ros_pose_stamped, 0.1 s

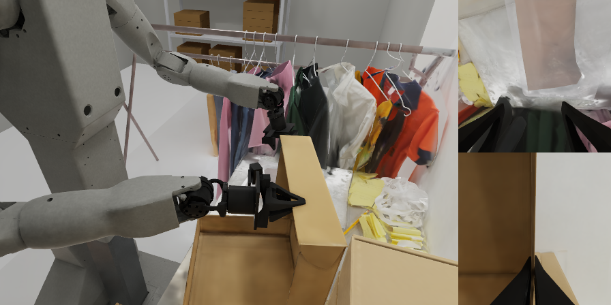R 669 -114 404, 96 27 -2, 1 0 100, 3. L 563 404 190, 26 3 -96, -94 22 -25, 72. Base. Camera 677 -579 830, -26 78 -56, 95 32 0
right_pose: {position: {x: 0.6692, y: -0.1145, z: 0.4042}, orientation: {x: 0.431, y: 0.567, z: 0.559, w: 0.424}}
right_gripper: {position: 0.0032}
left_pose: {position: {x: 0.5630, y: 0.4041, z: 0.1899}, orientation: {x: -0.619, y: 0.774, z: -0.073, w: 0.112}}
left_gripper: {position: 0.0717}
base: {forward: 0.0000, left: 0.0000, turn_left: 0.000}

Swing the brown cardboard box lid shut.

right_pose: {position: {x: 0.6419, y: -0.1230, z: 0.3975}, orientation: {x: 0.412, y: 0.541, z: 0.585, w: 0.443}}
right_gripper: {position: 0.0000}
left_gripper: {position: 0.0732}
